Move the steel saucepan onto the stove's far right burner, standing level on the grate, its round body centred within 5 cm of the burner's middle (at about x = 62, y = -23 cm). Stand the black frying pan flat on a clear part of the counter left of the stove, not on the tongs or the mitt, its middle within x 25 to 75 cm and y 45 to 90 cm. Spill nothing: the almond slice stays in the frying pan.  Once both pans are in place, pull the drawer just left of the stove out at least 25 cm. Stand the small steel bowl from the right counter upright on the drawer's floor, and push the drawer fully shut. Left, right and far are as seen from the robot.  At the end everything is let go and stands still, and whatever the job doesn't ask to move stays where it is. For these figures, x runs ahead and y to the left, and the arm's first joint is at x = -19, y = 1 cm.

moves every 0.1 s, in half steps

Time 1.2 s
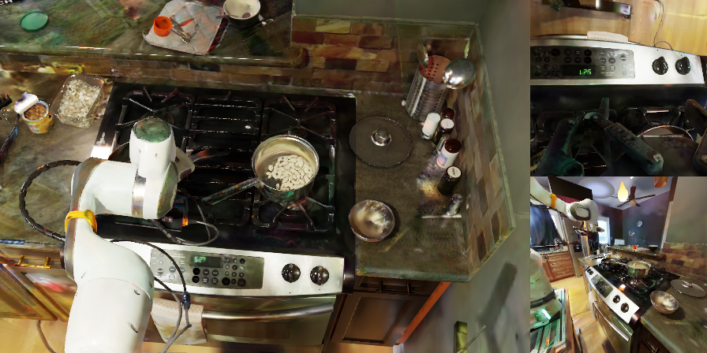C558 R433781397481598498402482506089e446697280

R525500510503484497500
R550500519506470492500
R575500529509456489492
R588500537509450489492
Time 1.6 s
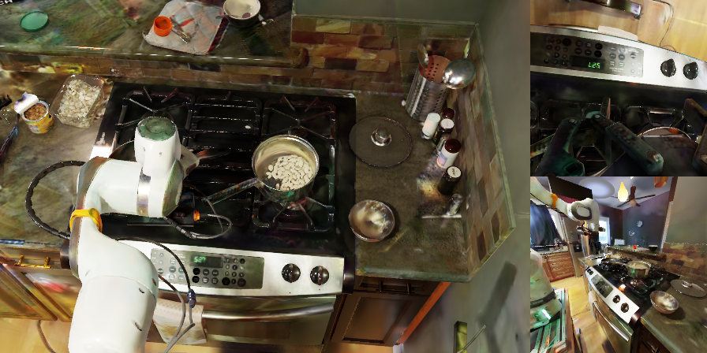C558 R439781398485599498401485491083e447696281

R592502541509448489490
R593502542510446488500
R591502544510446488491
R591502544510446488500
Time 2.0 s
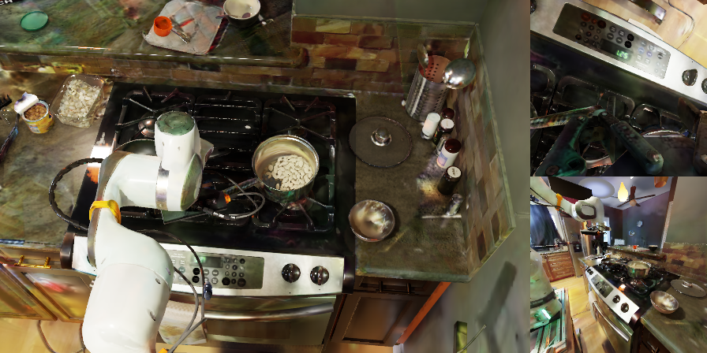C558 R451782403490600500405491469075e448695284

R593500542510446488492
R593502542510444488500
R593502542509444486493
R593502542509446486500
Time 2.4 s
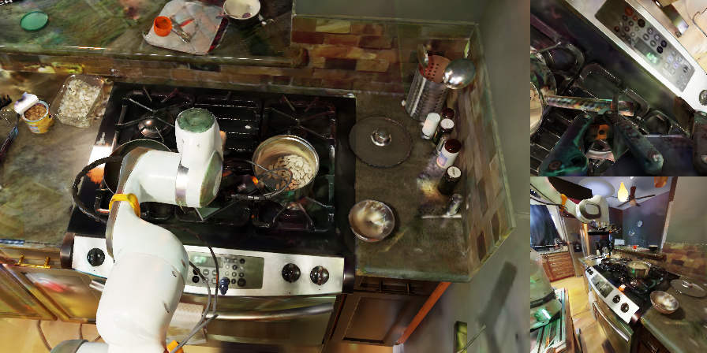C558 R467782409497600503418499442065e450694289

R591504544510448488492
R591504544510448488500
R591506544510448488495
R590506545508450488500
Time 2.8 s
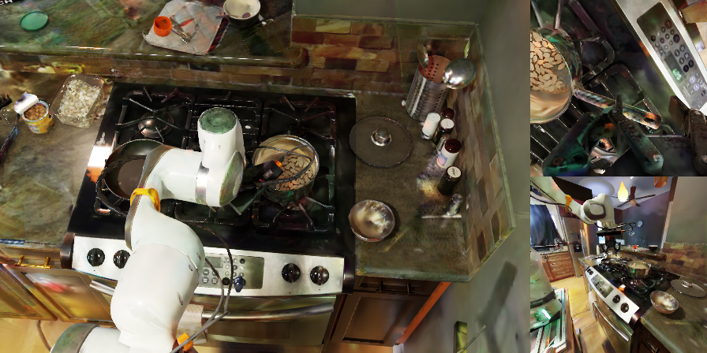C558 R480783414501600508435507424058e452693293

R590506545508452488500
R591506547508454488500
R565504536506466492500
R559506532506470492495
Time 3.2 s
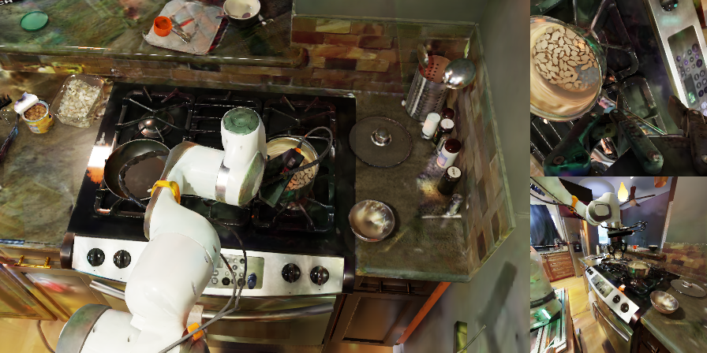C558 R491784419503599512450512414056e454693298

R554504532506472492495
R552504531506472492500
R541502525503480494500
R537502523503482494500
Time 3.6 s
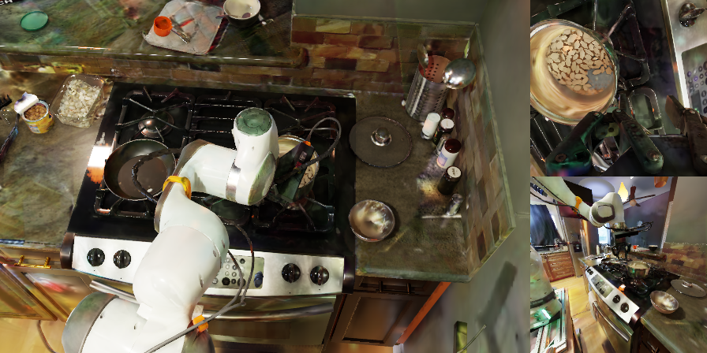C558 R498786422504599514461515409051e455693301

R532500523504484496500
R530500521504486496500
R526500520503488497500
R522500518504488499500
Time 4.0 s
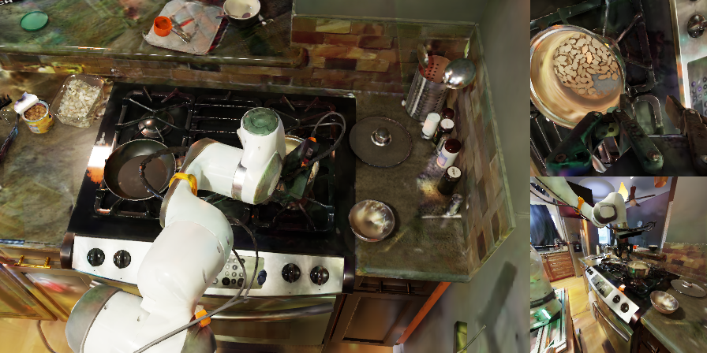C558 R503786423506599515467516407051e456693304

R520500519504488499500
R519500518504488499500
R519500518503490500500
R512498516504492502500
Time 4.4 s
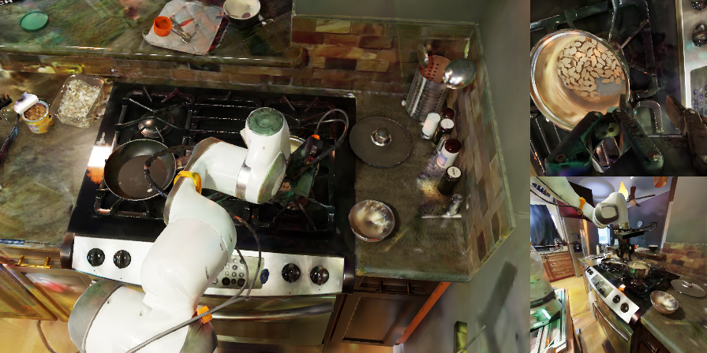C558 R506787424507599516471517406051e456693305

R506498516504494502500
R501498513
R499496511
R499496511
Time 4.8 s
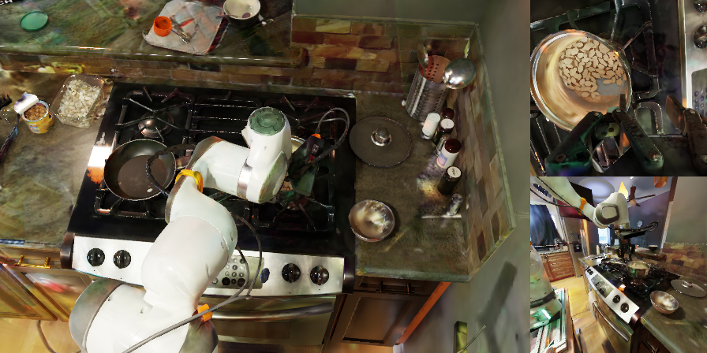C558 R506787425506598516472517405051e457693306

R501496510
R500498508
R500500506
hold
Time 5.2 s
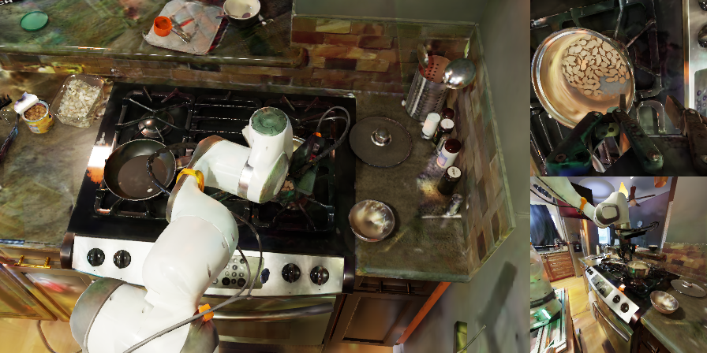C558 R506786426506598518473518405051e457693306

hold
hold
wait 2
R501526510
R503554521
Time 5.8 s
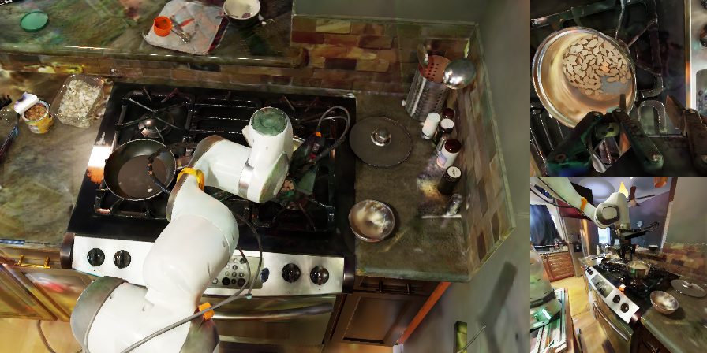C558 R506787426505598518474519405051e457693306

R503578530
R503596527
R503596521
R502572511
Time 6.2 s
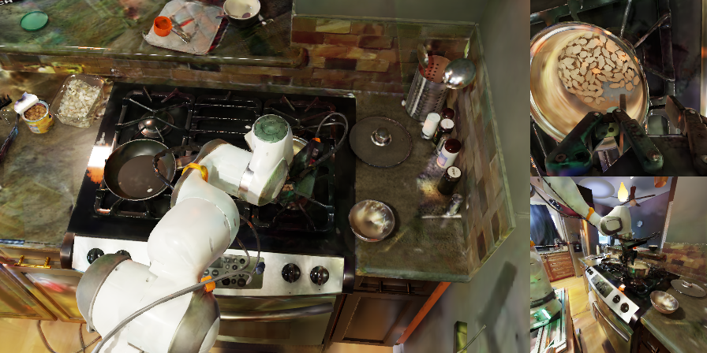C558 R507800431505598518473519405051e457693317

R501554504
R500540503
R497524497501500501460
R496516496501500501460
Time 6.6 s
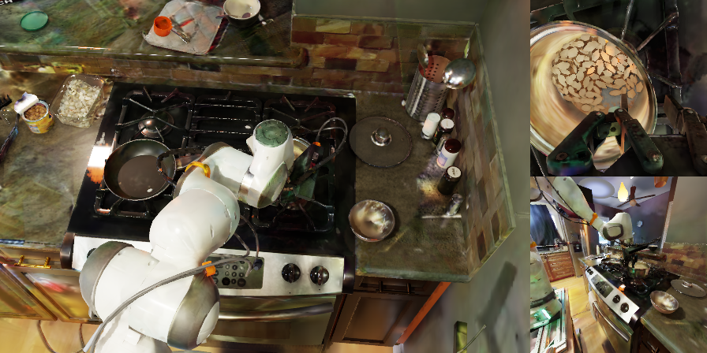C558 R508805433506598517473518405043e456694322

R495508494500500500460
R493506493500500500461
R493504493499500501470
R493504493499500501480
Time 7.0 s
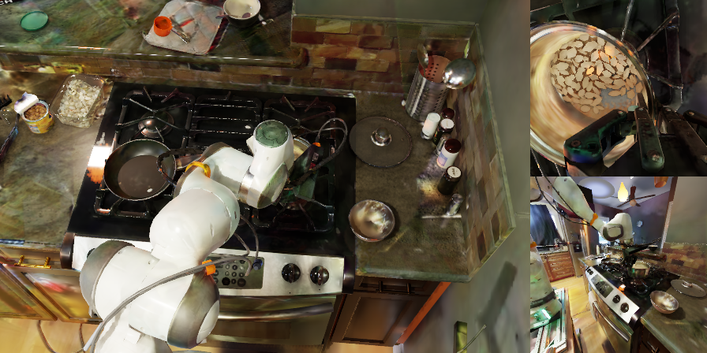C558 R508806433506598517473518405010e456694322

R493504493500500500489
R493502493500500500492
R495502491500500500492
R495502491500500500492
R495502491
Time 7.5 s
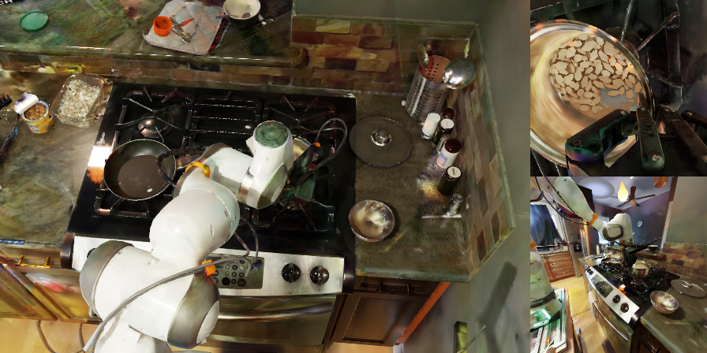C558 R508806433506598518473519405008e456694322

R496502493
R496502493
R496502493
R496482493
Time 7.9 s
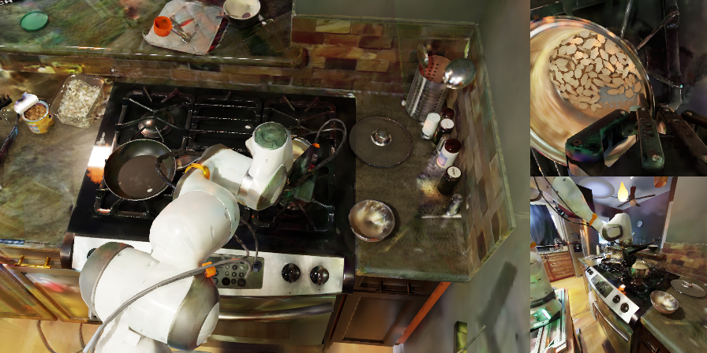C558 R507806432506598518474519405008e456694321

R499462496
R500448497
R501434501
R502436509
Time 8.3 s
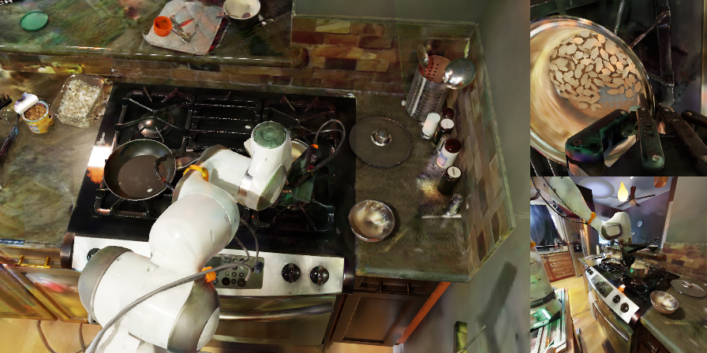C558 R506805430505599515474516405007e456694319

R505438514
R509442522506502500493
R512444525507504499493
R513444526507504499493
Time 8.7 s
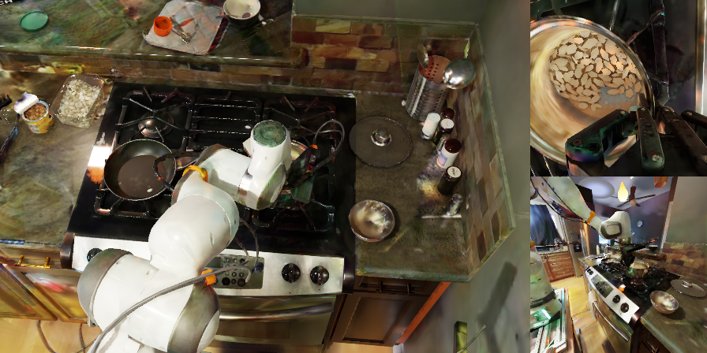C558 R506804429505599514474515405007e457694318

R513444526507504499493
R513450523507502499493
R509464516
R505484506
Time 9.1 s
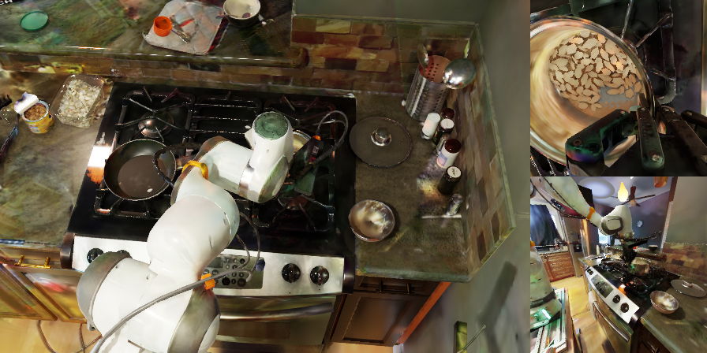C558 R507797432505598518473518405007e457693317

R503500500
R501508499
R500508500
R500508500
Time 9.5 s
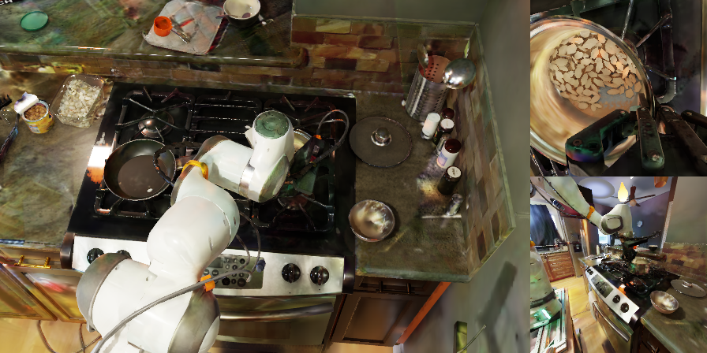C558 R507796432505598518473518405007e457693316

R501508501
R501508501
R501508501
R501506501
hold
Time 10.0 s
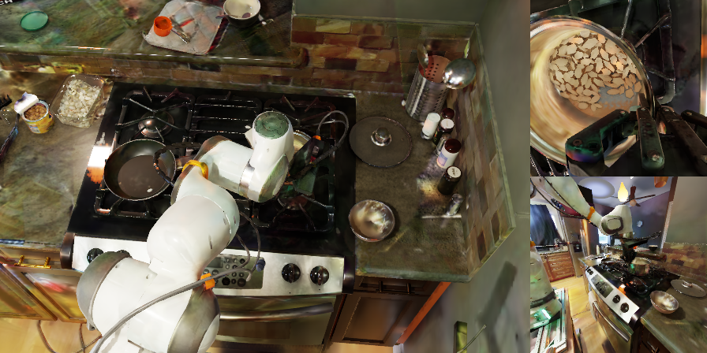C558 R507797432505598517473517405007e457693317

hold
hold
hold
hold
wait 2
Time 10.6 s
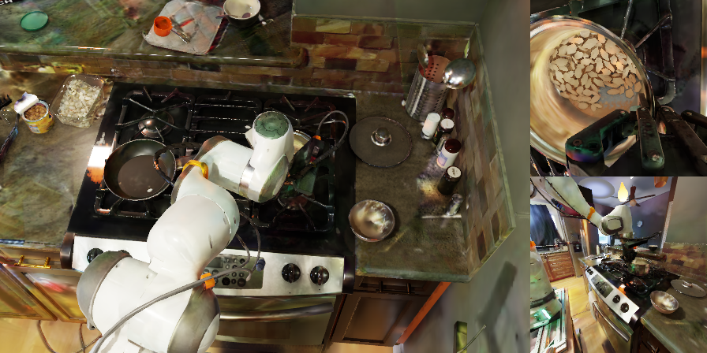C558 R507798432505598517473518405007e457693317

hold
hold
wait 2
R499500528500510500493
R500500559500522500493
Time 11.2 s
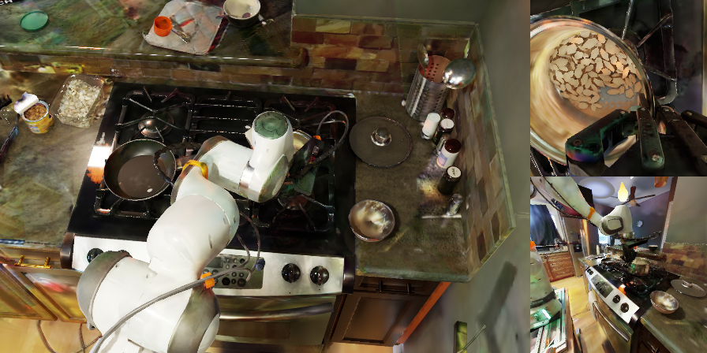C558 R507797433506598517471518406007e456694318

R501500581500528500493
R502500601499532499493
R506502611497534500493
R506504608497534500493
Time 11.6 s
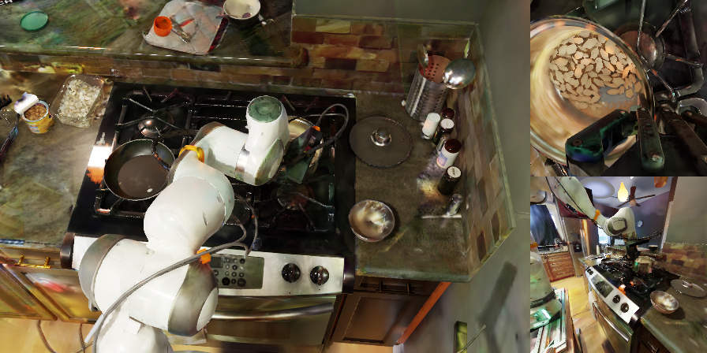C558 R507797445508598518457520412007e455696328

R506504608494534500493
R504504608494536500493
R502502601493534501493
R502502603493534501493
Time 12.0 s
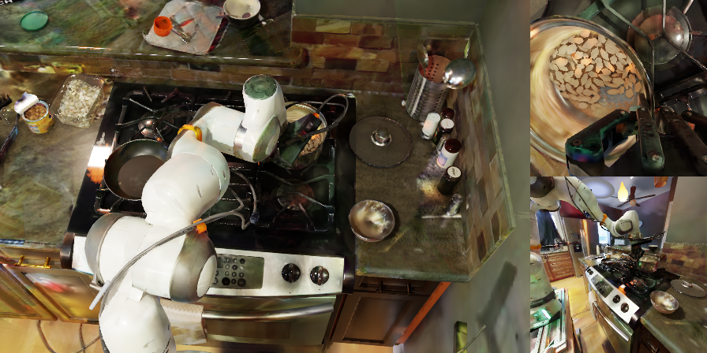C558 R507797459511598517442520421007e453700341

R504502605493534501493
R502502601494534500493
R502506603493534498493
R502510603493532498493
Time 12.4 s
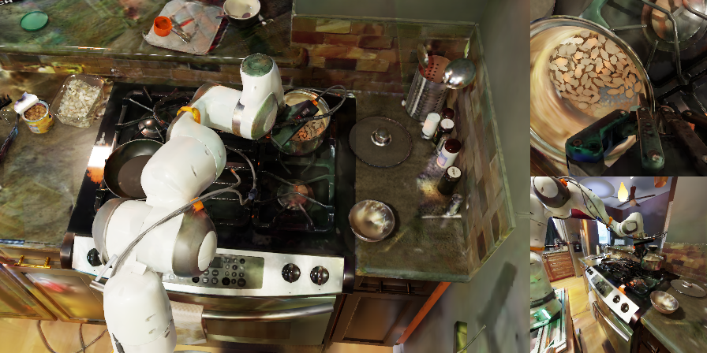C558 R507797472513598515429520432007e452707353

R502512601492530500493
R505510574493520498493
R507518561493514498493
R508524550493510498493
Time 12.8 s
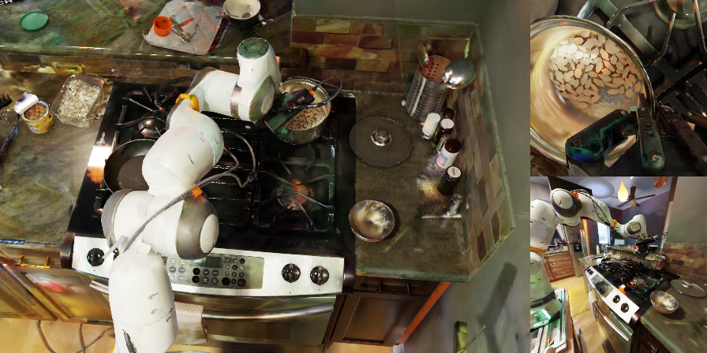C558 R506798484515598514423520440007e452715363

R507526543493508501493
R505524538493506501493
R503526530492504500493
R502524523493504498493
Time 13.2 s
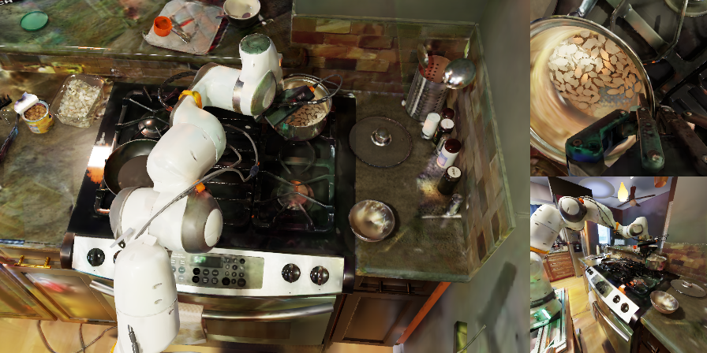C558 R507801489515598513421520442007e453721368

R501526516493502498493
R498522510494502500493
R498522504493500501493
R500522503494500500493
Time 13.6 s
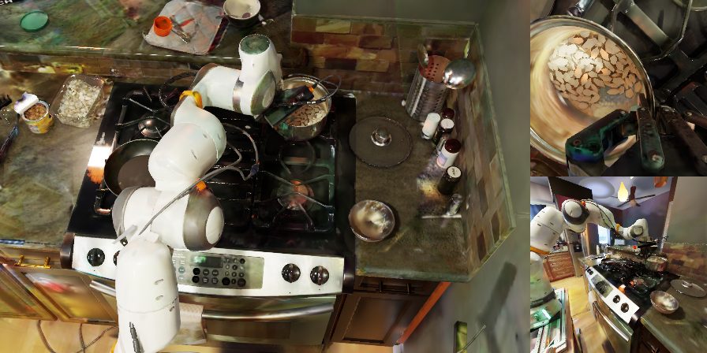C558 R507804490515598513421519442007e454723370

R500522500494500500493
R500518500494500500538
R499514501494500500538
R499514499494500500535
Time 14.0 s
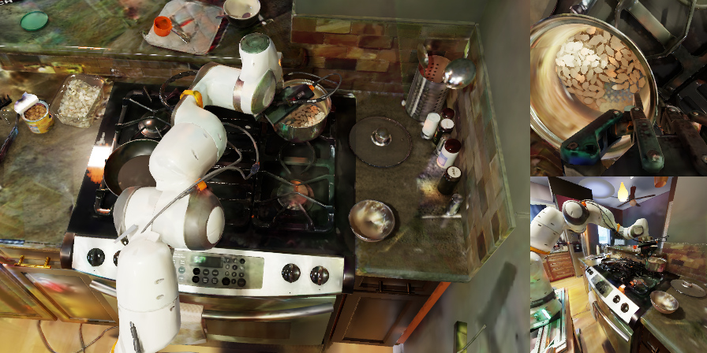C558 R508802492515598514421521442023e454724370

R496528490492500500526
R495538483489502502518
R495542483489502502509
R495538483489502502500
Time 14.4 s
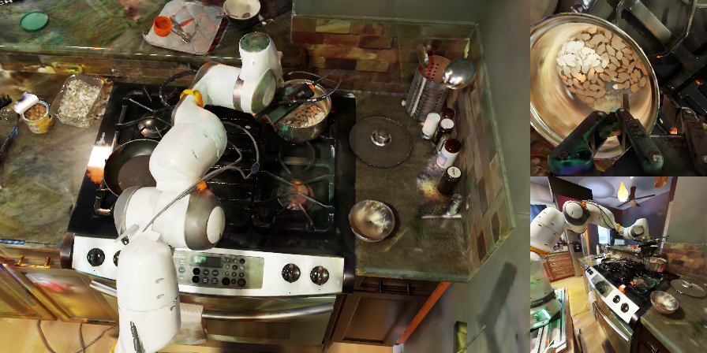C558 R508803492515598513421520442045e454724371

R496530487493500501500
R496516493
R497502497
R497496497
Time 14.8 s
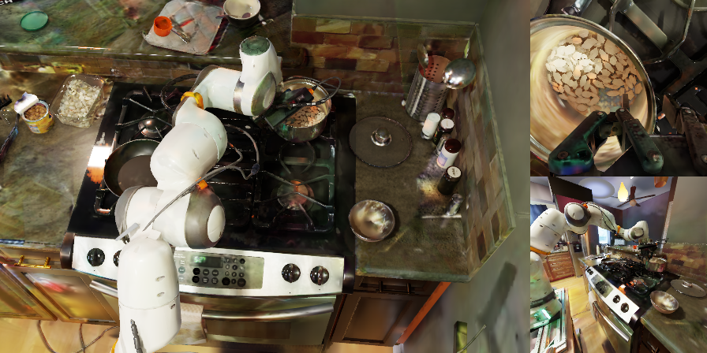C558 R507807491515598511421518442045e454726372

R499494499
R499494499
R499494499
R499494499
R497494497
R497496497
